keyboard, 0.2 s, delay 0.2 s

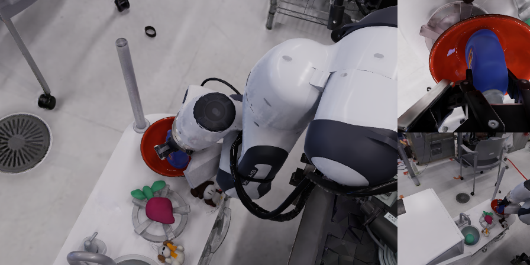R -50 1104 565, -23 93 30, -83 -2 -56, 42. Camera 1212, 0 88 47, 100 0 0

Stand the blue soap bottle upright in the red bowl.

> w1 x39
